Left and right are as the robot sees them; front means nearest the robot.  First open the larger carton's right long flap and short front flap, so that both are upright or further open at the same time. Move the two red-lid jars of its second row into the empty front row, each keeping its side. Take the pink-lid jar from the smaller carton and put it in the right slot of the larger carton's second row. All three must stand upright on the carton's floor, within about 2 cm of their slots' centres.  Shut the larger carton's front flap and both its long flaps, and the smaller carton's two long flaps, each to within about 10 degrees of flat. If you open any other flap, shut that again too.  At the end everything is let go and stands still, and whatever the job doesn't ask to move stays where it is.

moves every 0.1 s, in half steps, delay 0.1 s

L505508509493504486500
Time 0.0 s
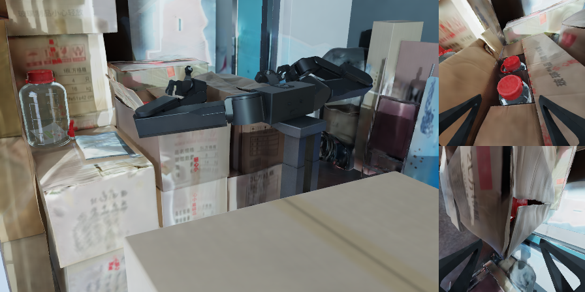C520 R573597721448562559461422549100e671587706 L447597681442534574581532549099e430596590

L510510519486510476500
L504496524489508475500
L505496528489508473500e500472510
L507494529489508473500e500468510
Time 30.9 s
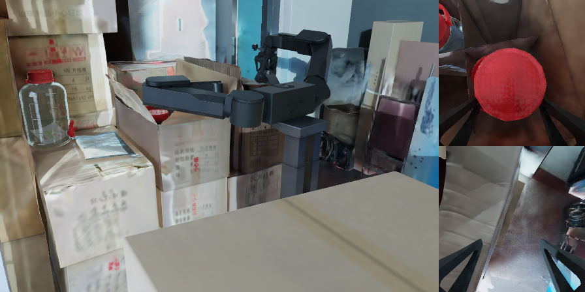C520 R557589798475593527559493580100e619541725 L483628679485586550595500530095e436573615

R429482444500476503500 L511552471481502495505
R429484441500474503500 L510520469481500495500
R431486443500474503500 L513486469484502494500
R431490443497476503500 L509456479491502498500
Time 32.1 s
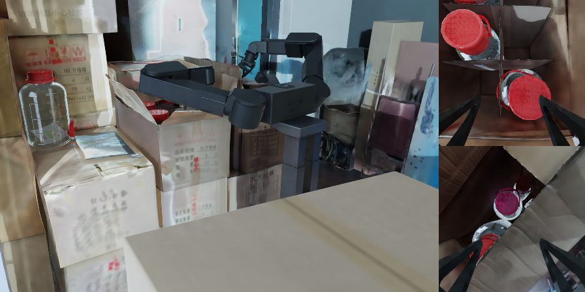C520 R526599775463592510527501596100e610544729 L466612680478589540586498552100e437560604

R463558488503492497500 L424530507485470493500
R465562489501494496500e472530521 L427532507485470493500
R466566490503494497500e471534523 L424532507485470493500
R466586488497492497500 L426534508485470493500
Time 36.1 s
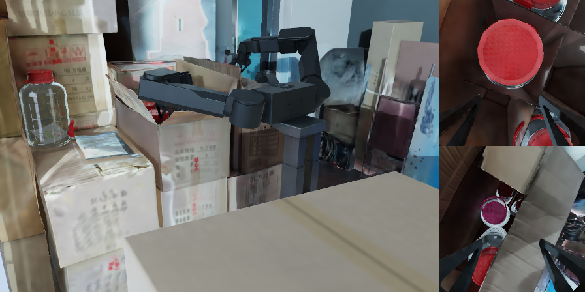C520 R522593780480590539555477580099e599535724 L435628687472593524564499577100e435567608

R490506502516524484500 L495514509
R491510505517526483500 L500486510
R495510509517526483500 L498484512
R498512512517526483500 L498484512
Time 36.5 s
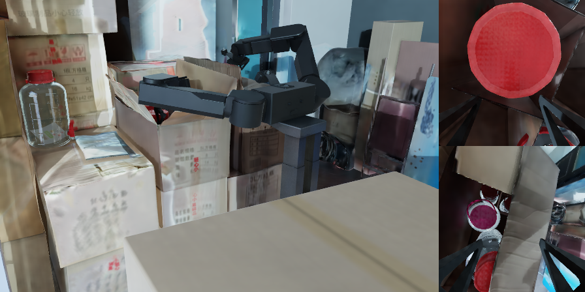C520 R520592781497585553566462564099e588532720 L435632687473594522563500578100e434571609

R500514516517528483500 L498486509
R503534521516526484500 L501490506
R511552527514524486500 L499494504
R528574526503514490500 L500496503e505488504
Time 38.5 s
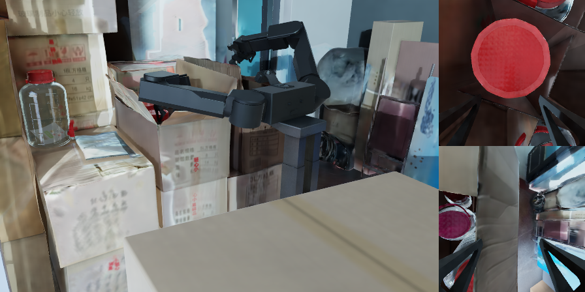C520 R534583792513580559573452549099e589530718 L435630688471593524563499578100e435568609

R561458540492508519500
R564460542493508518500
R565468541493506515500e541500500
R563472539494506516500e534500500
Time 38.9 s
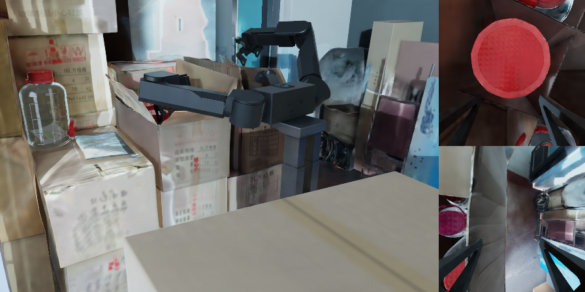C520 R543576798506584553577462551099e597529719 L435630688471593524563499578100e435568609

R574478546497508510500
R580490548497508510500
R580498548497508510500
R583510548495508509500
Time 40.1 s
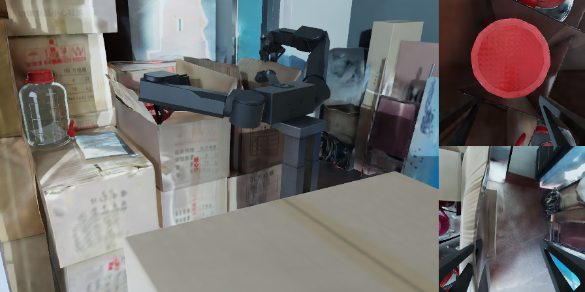C520 R574583818491586550583478552099e616539725 L435630688471593524563499578100e435568609

R537556515493504502500
R531550513496506502500
R524548509
R525556508494502501500
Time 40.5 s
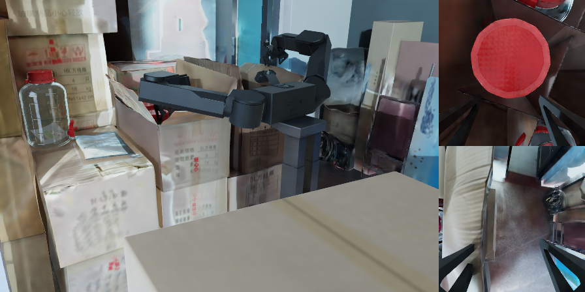C520 R578588821490586549583480552099e618543727 L435630688471593524563499578100e435568609

R528552507493502502500
R525546505494504501500
R520540504494504501500
R517538504
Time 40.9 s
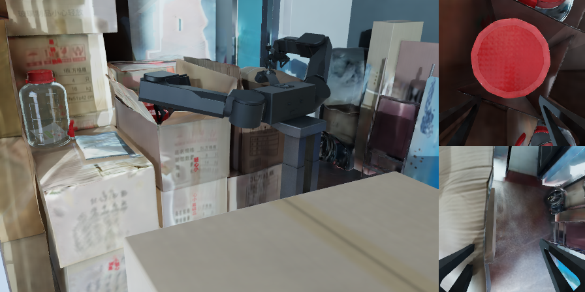C520 R580593822489587549584481552099e619545728 L435630688471593524563499578100e435568609

R519540505
R520540504
R520534504
R519530502
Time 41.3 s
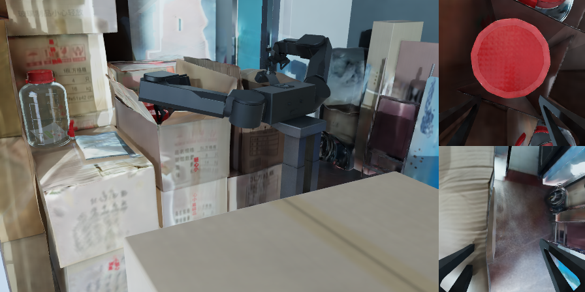C520 R581596822489587548584482552099e619546728 L435630688471593524563499578100e435568609

R516528500
R516524500
R516524500
R517524501
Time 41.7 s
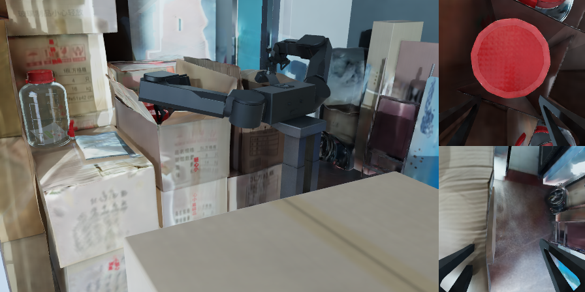C520 R581597822489587548584482552099e619547728 L435630688471593524563499578100e435568609

R513520500
R506512499
hold
hold
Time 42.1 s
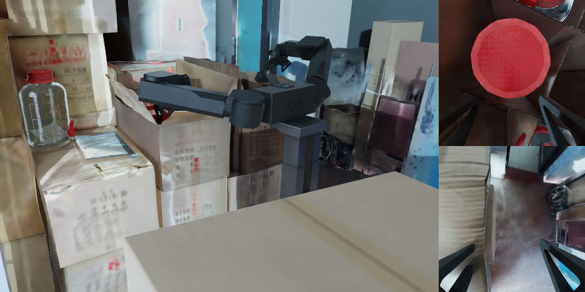C520 R582599822490588547584482551099e620547729 L435630688471593524563499578100e435568609

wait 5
R474476478497488503500
R449452455495478503500
R437436451497476503500
R433432452501476506500
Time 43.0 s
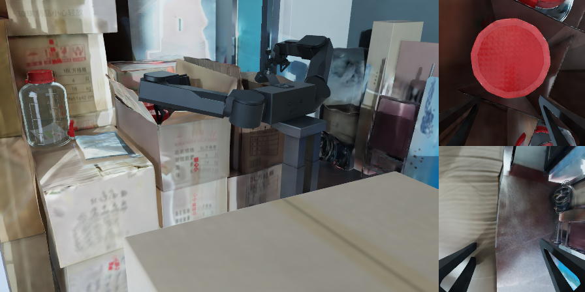C520 R579596817486590542579485559099e620546728 L435630688471593524563499578100e435568609

R435444456499478504500
R430448453500476503500
R426452449500476503500
R428456449499476504500
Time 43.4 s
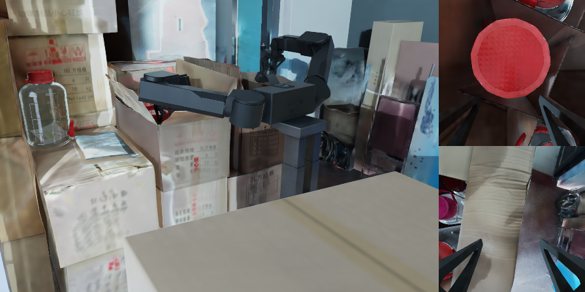C520 R569591809480591536571488569099e621543725 L435630688471593524563499578100e435568609

R428464449500476503500
R428470446500476503500
R430474447499476504500
R428476446499474504500
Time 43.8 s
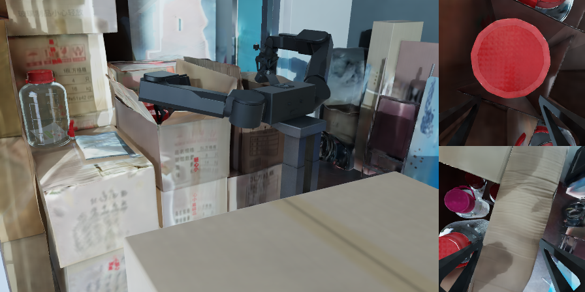C520 R558589800474592530561492579099e620541724 L435630688471593524563499578100e435568609

R428480443500474503500
R431484445499476502500e492498501
R429486441499476502500e489500504
R427492444499476504500
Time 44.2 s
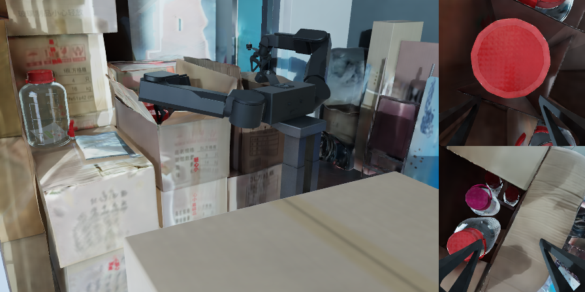C520 R547587791468592524550495586099e618540724 L435630688471593524563499578100e435568609

R435500446497476500500
R431502445497476500500
R429502444497476500500
R432506447497476500500
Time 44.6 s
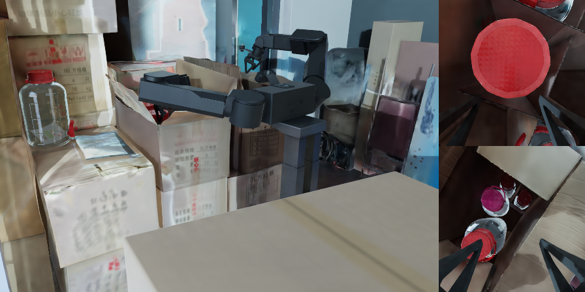C520 R537590782466593516538498593099e614541726 L435630688471593524563499578100e435568609

R436520455499480502500
R439534460499482502500e475520518
R445538463498484499500e476524519
R454546475500488500500
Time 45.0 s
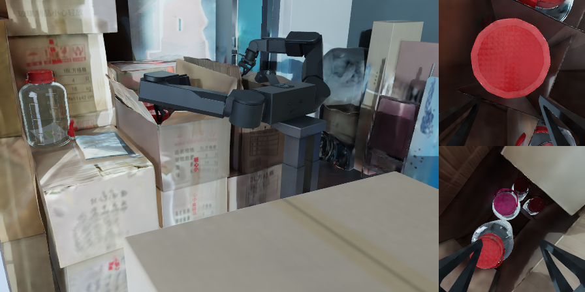C520 R527597776464593510528501596099e609543728 L435630688471593524563499578100e435568609

R459550487503492500500
R465552489501492498500
R468556489503492497500
R468560494504496498500
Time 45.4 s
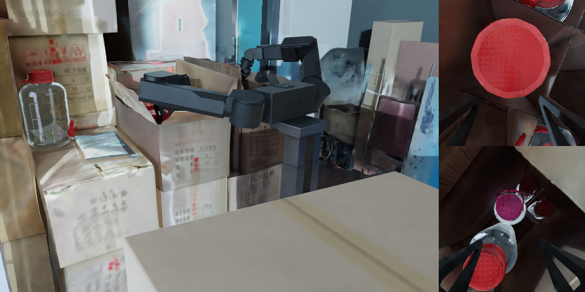C520 R522608776463592509526501597099e605548732 L435630688471593524563499578100e435568609

R471556494
R472562493503494497500
R474560497503496497500
R478558498
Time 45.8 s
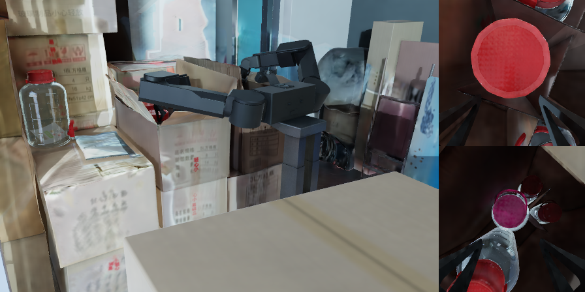C520 R517620775462592508525502597099e600552734 L435630688471593524563499578100e435568609

R483534499504496495500
R484524500
R482520506
R485526506
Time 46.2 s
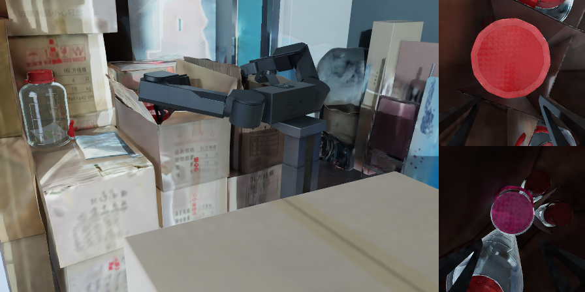C520 R515628775463592508524502597099e597555736 L435630688471593524563499578100e435568609

R488522505
R488514505
R488510505
R489510504
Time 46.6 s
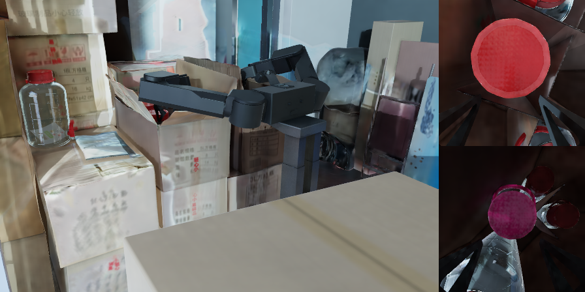C520 R514632775463593507524502597099e594558737 L435630688471593524563499578100e435568609

R489512504
R489512507
R489508504
R492502504
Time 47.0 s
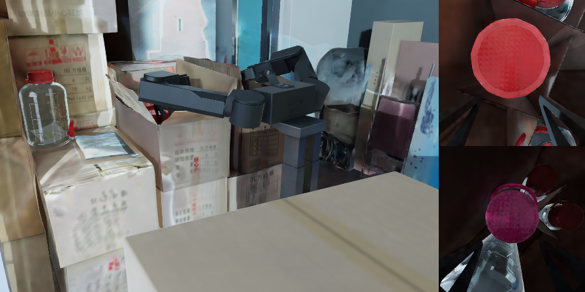C520 R513635775463593507524502597099e593559737 L435630688471593524563499578100e435568609

R492496504
R492496504
R492494504
R494496501
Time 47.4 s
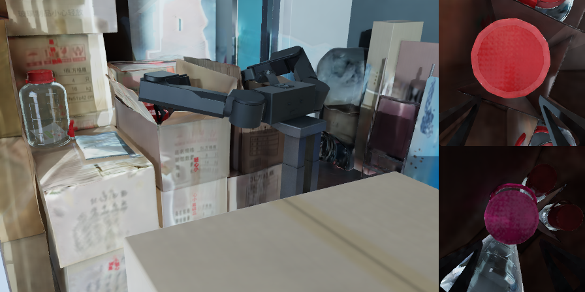C520 R512635775463593508524501597099e592559737 L435630688471593524563499578100e435568609

R496496502
R499496502
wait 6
R498520499 L479504519
R497540500 L457508537
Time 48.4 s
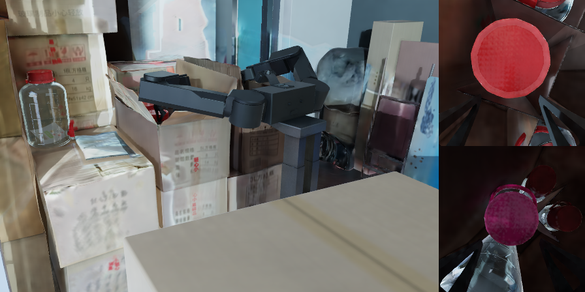C520 R512635776463592510524499597099e591560737 L435630690472593525565499576100e435568610

R500560497 L453506529499494502500
R504568498 L466504513499492502500
R507542501 L477502509
R507518501e484494497 L478502511
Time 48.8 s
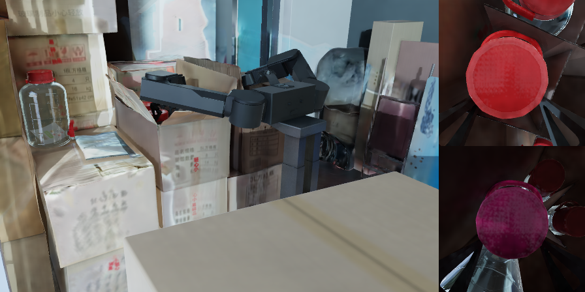C520 R511645775463593509523500597099e589563738 L429630694472593524563499577100e436568612

R496504505e477488494 L480502512
R488498505 L481500513
R478490508 L488500508
R482494509 L493500505
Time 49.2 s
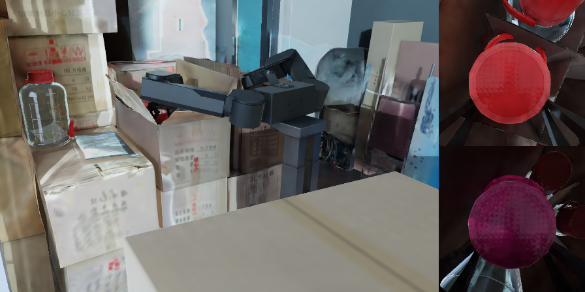C520 R510646776464593510523498597099e585563738 L427631695472593523563499578100e436568613

R482498506 L495500503
R479500506 L495500503
R485502503e478498495 L495500503502500501460
R490500500e485496496 L495500503502500501460
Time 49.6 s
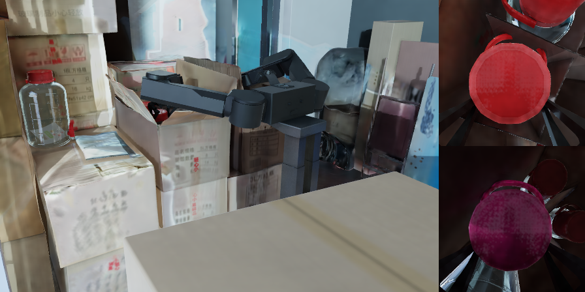C520 R507645777464593510524499597100e582563737 L426630695472593524563499578097e436568614

L497502503500500500460
R498496499 L497502503500500500460
L497502503500500500460
L497502500
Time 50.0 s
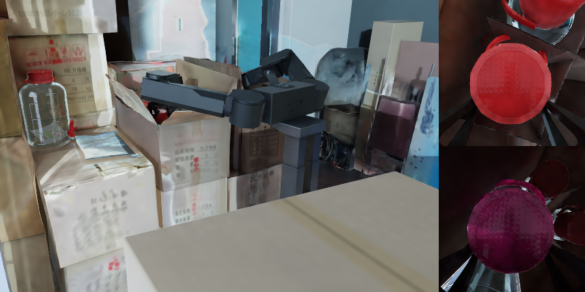C520 R507646777464593510523499597100e581563737 L426630696472593524563499578097e436568614

R498496499
L499484504500500503490
L499468507
R500498500499500502460 L500456510503498503490
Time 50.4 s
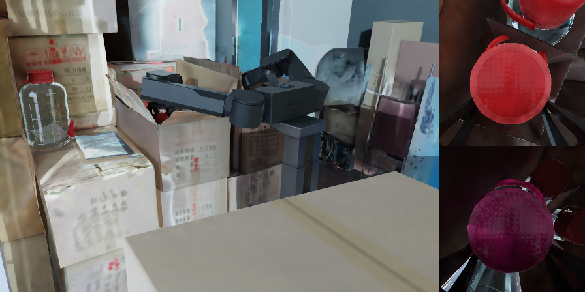C520 R507646777464593509524500597100e581563737 L426630696472593523563500577097e437567614

R500498500499500502460 L497442513506498505490
R500498500499500502460 L496426515508500506490
R500498500499500502460 L495412519511500506490
R501480498500500503460 L491414521514498509490
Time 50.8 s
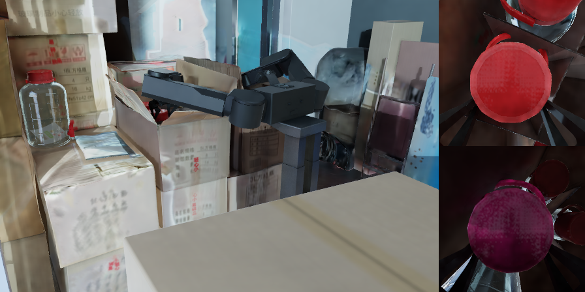C520 R507646777464593509523500597099e581562737 L427629696473594519563503577095e438566616

R506464499 L489422519515498507490
R504448501502500504490 L489432517515498507460
R501440506504502508490 L489436514513498506460
R497436510504502511490 L489436514513498506460
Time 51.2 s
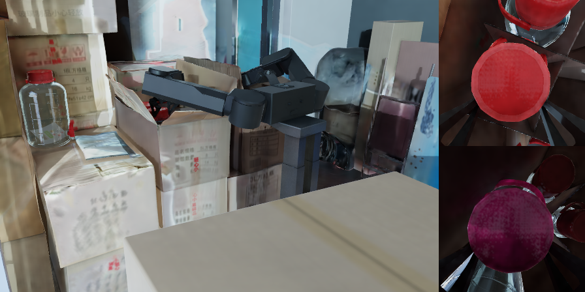C520 R509645774467594506522501598099e582561737 L428627697472594520564503577094e439563616

R492436516505502512490 L489436514513498506490
R488432521507504514490 L491446511512498505490
R488430521507504514490 L495464509509498502490
R488430518507502514490 L497486503
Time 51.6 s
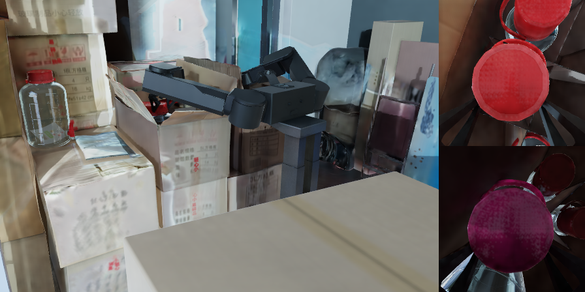C520 R510643774467594506522501598099e583560736 L427620699470592525563500577093e439561616

R488430518507504514490 L497496500
R488430518507504514490
R489432517507502514490
R486438517505502512490
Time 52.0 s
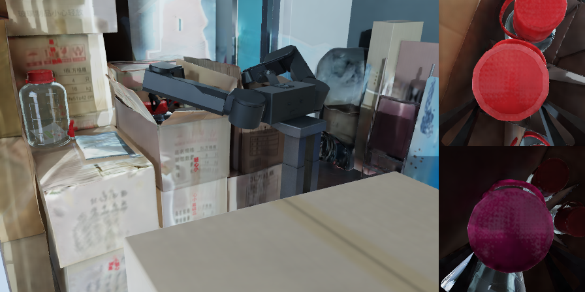C520 R510640774466594507522501598099e585558736 L427620699470592525563500578093e439561615

R488442518505504512490
R485444518507504514490
R485444518507502514490
R485444518505502512490
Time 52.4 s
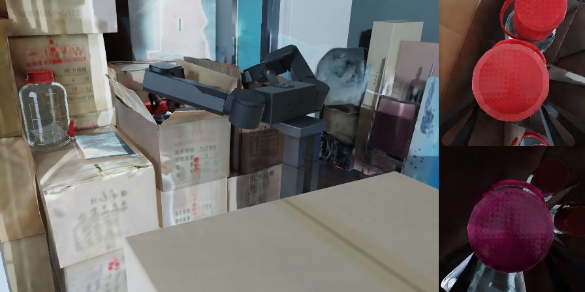C520 R510640774466594506522501597099e585557736 L427619699470592525563500578093e439561615

R486444520507502511490
R485450518507504511490
R489466514505502509490
R494484508
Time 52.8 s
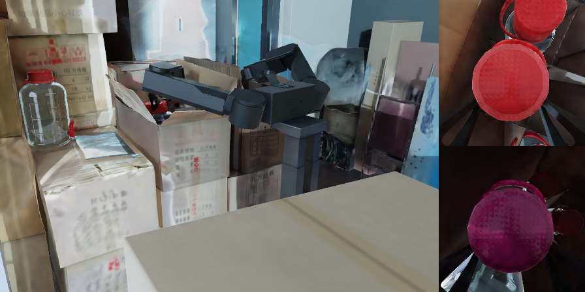C520 R508633776461592509523500597099e587556735 L427619699470592525563500578093e439561615

R502498504
R503502503
hold
hold
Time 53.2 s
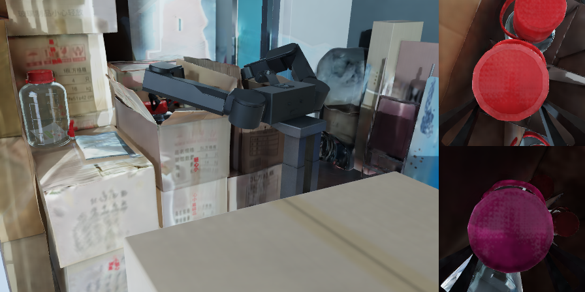C520 R508633776461591509523500597099e587556735 L427619699470592525563500578093e439561615

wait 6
L501510498
L501518498500498503490
L505538497502498504490
L513560497500498503490
L519576493497500500490
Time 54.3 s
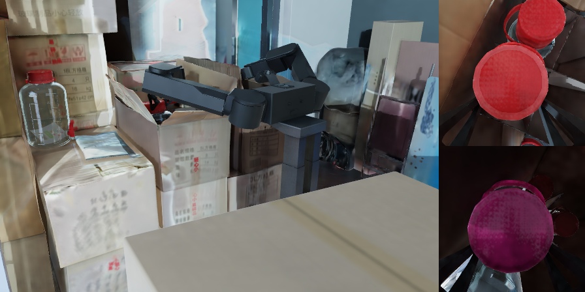C520 R508633776461591509523500597099e587556735 L425621700464589527559499581092e438564616

L520578491497500500490
L532560483495502496490
L543542476494504492490
L551548467490504490490
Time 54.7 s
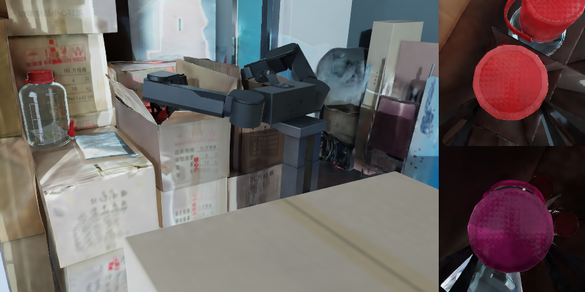C520 R508633776461591509523500597099e587556735 L427629698463589527557499582092e437570616

L554556467489506488490
L543552473490508490514
L529548480491506492509
L524548484489506491508
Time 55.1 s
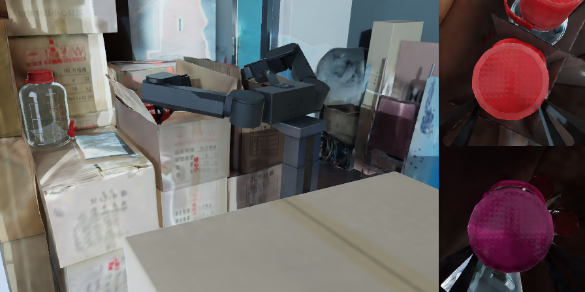C520 R508633776461591509523500597099e587556735 L432628696465589528558497582097e436571615

L519556480486504491500
L518556478487502494500
L518556478487502494500
L514550480487502494500
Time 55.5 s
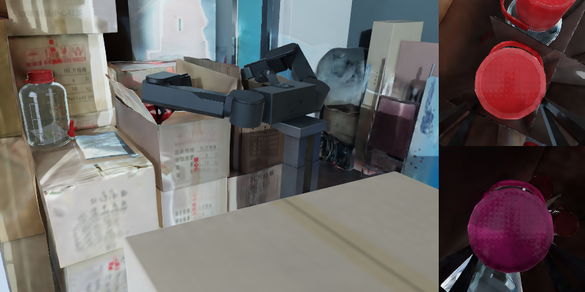C520 R508633776461591509523500597099e587556735 L432629696465589528558497581099e436571615

L518512478489502494500
L523464478494502498500
L518428476499508502500
L513418469500514500500
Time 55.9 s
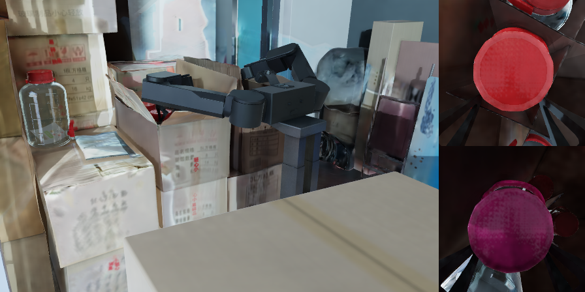C520 R508633776461591509523500597099e587556735 L437625693468592524561500580099e436568613

L499468460497520497500
L493510461495524496500
L490538474494512498500
L491534492
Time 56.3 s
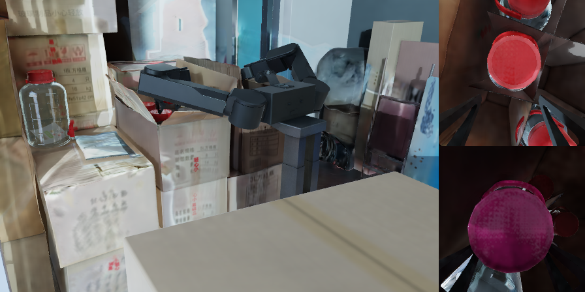C520 R508633776461591509523500597099e587556735 L435621687473592528570499571099e436562605

L500534503
L499528504
L498522506
L499520507
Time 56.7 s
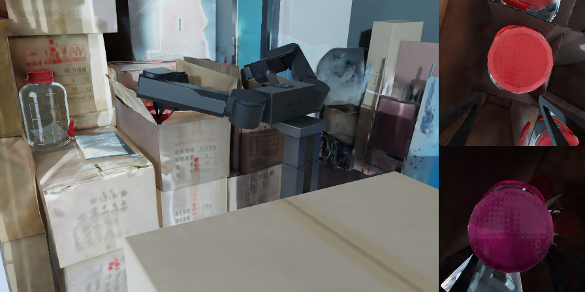C520 R508633776461591509523500597099e587556735 L435626687474593527571499571099e435565604

L498520509
L498520509
L497516510
L496508507
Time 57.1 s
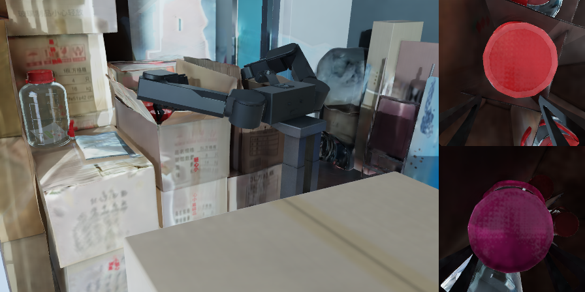C520 R508633776461591509523500597099e587556735 L435629687474593527571499571099e435566605

L499504507
L501504506
L501504506
L499504504
L499504504
L500502503
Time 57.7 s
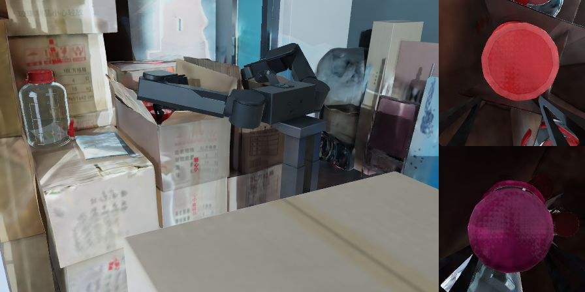C520 R508633776461591509523500597099e587556735 L435629688474593527571499571099e435567606

hold
hold
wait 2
L501502506500504500500
L503504513500506500500
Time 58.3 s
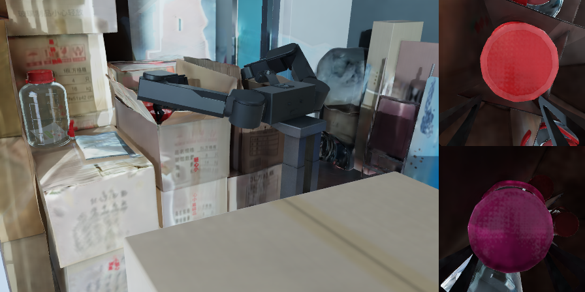C520 R508633776461591509523500597098e587556735 L435629689474593527572499570099e435567607

L503506513500506500500
L502508510498508499500
L499506502
L496504499
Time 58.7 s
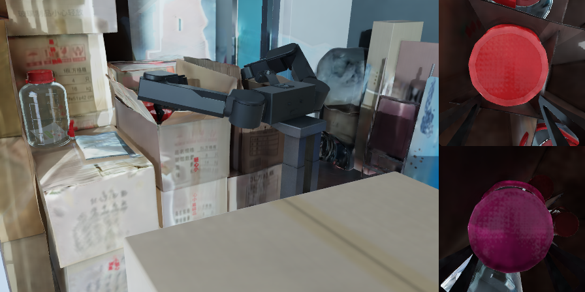C520 R508633776461591509523500597098e587556735 L435630691476593529575499567099e435567607

hold
hold
L500504497
L500504497
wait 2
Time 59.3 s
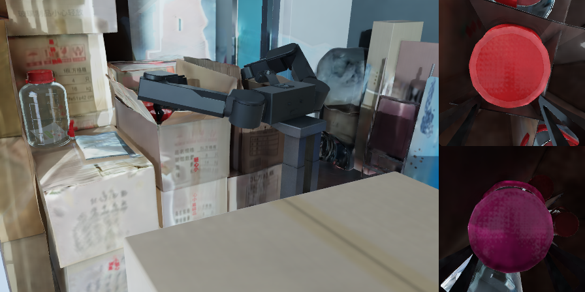C520 R508633776461591509523500597098e587556735 L435630691476593528575499567099e435567608

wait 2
L489500514
L478502526
L475502524
L481502513
L485500511
